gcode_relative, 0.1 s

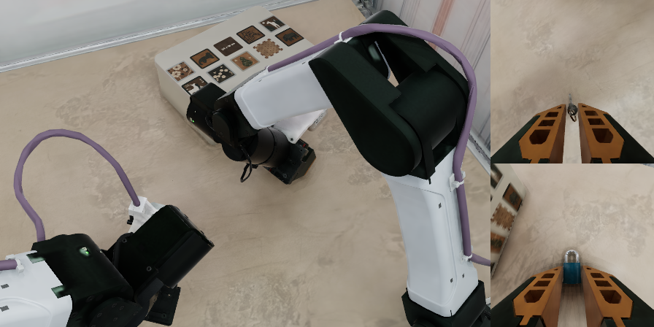R 358 -261 13, 28 -60 -75, -90 -44 1, 22. L 195 24 72, 51 -10 -85, -48 -86 -19, 13. Camera -120 -12 697, 57 -19 -80, -33 -94 -1

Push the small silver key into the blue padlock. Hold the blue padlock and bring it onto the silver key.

T1 G91 G1 X0.6 Y0.5 Z0.3 A0.1 B0.0 C-0.2 S12.1
T2 G91 G1 X0.0 Y0.0 Z0.0 A0.0 B0.0 C0.0 S6.0
